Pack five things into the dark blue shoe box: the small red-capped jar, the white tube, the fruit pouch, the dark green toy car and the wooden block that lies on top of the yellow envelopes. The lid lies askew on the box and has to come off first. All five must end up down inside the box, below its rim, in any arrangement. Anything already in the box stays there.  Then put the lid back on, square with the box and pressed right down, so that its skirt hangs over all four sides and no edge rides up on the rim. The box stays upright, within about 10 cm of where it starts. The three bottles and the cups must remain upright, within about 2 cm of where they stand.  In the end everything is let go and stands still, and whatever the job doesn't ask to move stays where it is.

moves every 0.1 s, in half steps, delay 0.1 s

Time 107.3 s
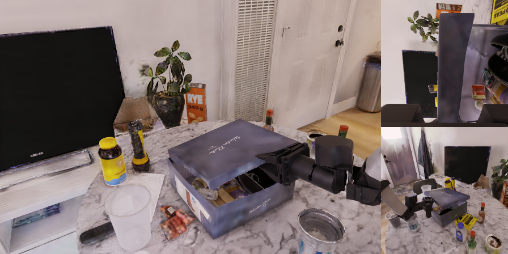C527 R538602399448518584516598489022

R513524494483502508490
R513528492481502510490
R511530491485502508490
R511530491487502508490
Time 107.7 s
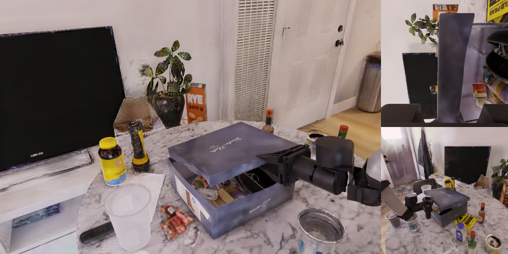C527 R539603398448519584510598484022

R508532485494500503490
R507532477498498502490
R508542471498496496490
R506548465495494495490
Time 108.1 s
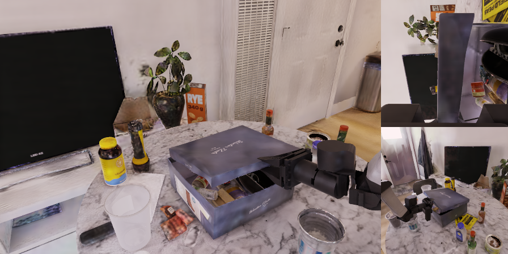C527 R540605398448518583507598483022

R502538471497496494490
R503536477495496493490
R504534483495498491490
R506530487495498493490
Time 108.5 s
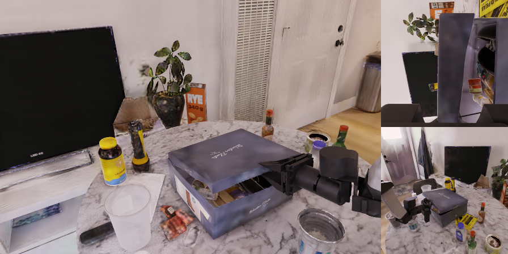C527 R539606395447518583507598483022

R505528489495498493490
R505528489495498493490
R505526489495498493490
R505526489495498493490
R503524492495498493490
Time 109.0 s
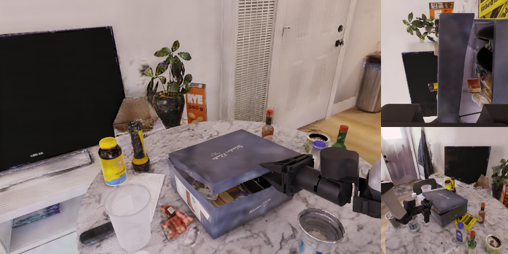C527 R540607395447518583508598483022

R501522494495500495490
R501516496496500497490
R499514496
R502512498
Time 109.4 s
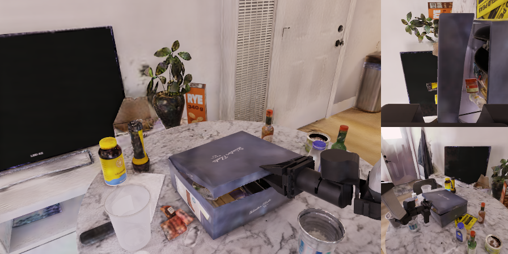C527 R540608394447519582509598483022

R502512498
R502512498
R502512498
R502512498
R502510498
R502508500
R502508500
